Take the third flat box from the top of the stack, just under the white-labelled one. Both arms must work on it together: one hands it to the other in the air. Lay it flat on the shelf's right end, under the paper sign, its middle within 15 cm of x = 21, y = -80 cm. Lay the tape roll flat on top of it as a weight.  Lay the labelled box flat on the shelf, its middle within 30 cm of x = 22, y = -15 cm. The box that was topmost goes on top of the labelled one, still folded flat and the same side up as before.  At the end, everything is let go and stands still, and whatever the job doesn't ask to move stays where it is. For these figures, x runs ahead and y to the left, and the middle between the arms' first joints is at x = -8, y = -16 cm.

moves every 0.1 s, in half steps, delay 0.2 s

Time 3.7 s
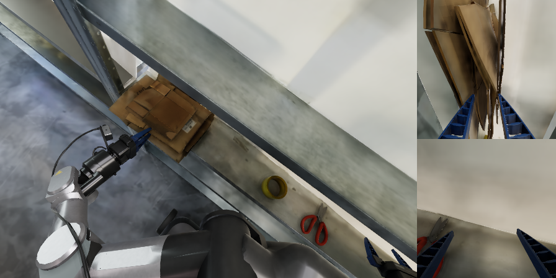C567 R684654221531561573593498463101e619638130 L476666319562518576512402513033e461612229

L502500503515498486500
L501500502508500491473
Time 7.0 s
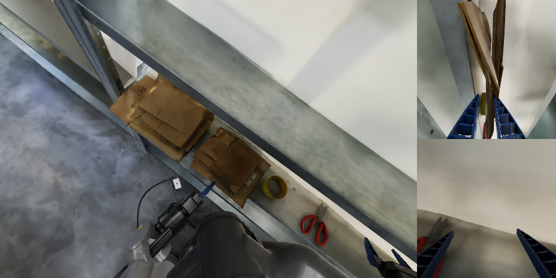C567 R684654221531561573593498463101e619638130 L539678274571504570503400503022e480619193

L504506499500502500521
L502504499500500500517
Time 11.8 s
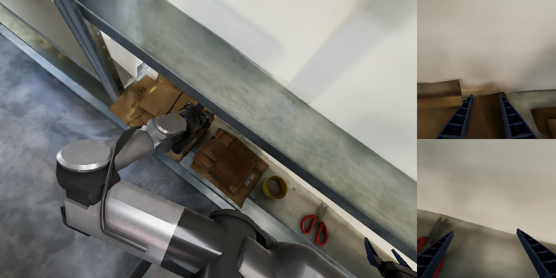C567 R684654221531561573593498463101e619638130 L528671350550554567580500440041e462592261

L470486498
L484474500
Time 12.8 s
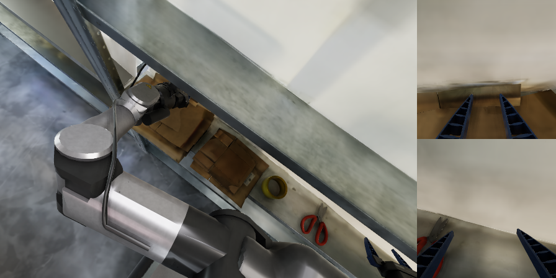C567 R684654221531561573593498463101e619638130 L502666369545564563582498443041e466584271

L473512557490500510500
L494516541493500508500
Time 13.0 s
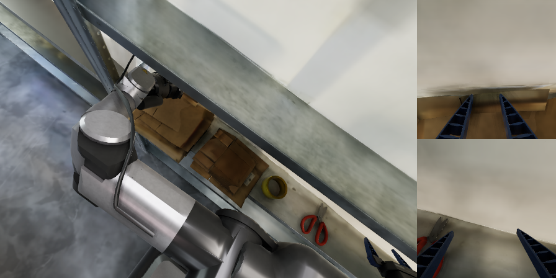C567 R684654221531561573593498463101e619638130 L496667376541569559583499444041e472586278

L504520522494500505500
L507518515
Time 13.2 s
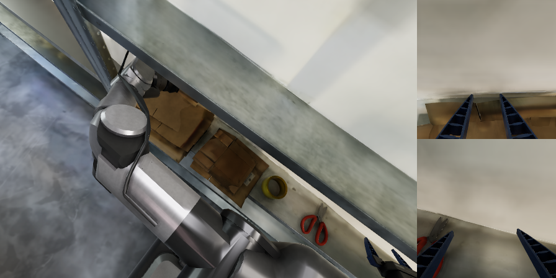C567 R684654221531561573593498463101e619638130 L495669380539572557583500443041e476590282

L505510509
L502504503
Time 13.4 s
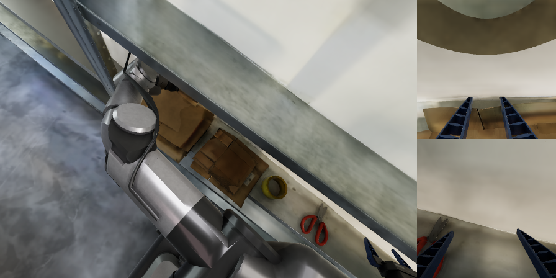C567 R684654221531561573593498463101e619638130 L495671382538573556583500444041e479592284

L493498485497500502500
L487500467494500505500
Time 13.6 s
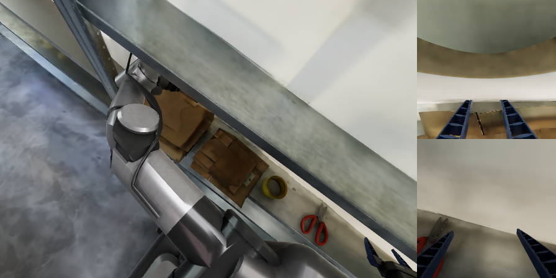C567 R684654221531561573593498463101e619638130 L496671382538574556583500444041e480593284

L475500446489502509500
L471502431487502510500
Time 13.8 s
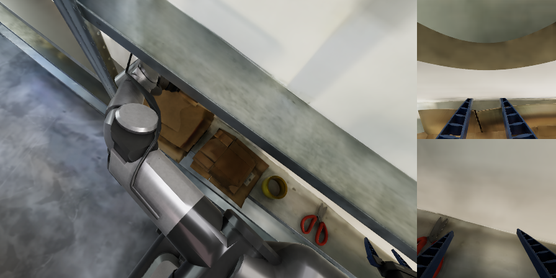C567 R684654221531561573593498463101e619638130 L495671379537575555583500444041e477590283

L468502426491500507500
L468504423492500506500
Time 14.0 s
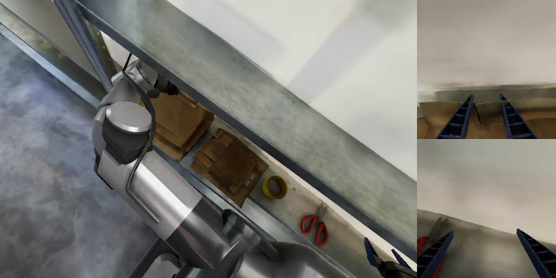C567 R684654221531561573593498463101e619638130 L492671373535578551582500443041e474584280

L467506422494500505500
L468506421
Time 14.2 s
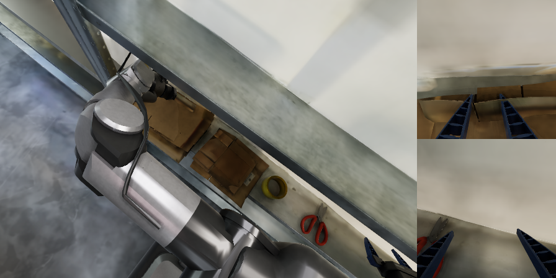C567 R684654221531561573593498463101e619638130 L490671366534580550582500443041e471578277

L471506437
L477508452
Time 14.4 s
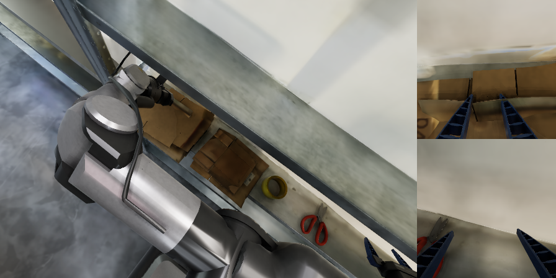C567 R684654221531561573593498463101e619638130 L487670359534580550582501443041e470572275

L489486476506498495500
L497468492514500489500e470500458
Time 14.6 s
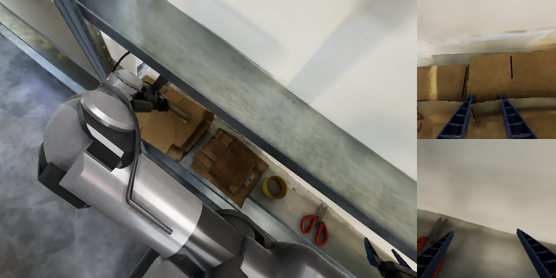C567 R684654221531561573593498463101e619638130 L485671354534580549582500443041e470568273

L481460469512484473500e444518415
L466454443508472455500
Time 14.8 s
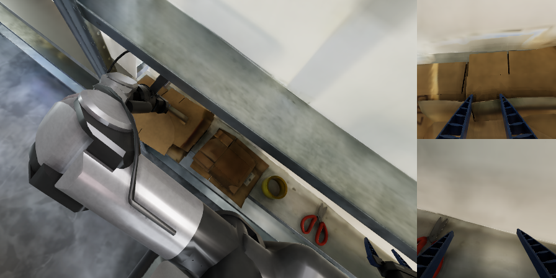C567 R684654221531561573593498463101e619638130 L485668353537577553582500443041e467568269

L445458413500460444500
L436462398494452437500
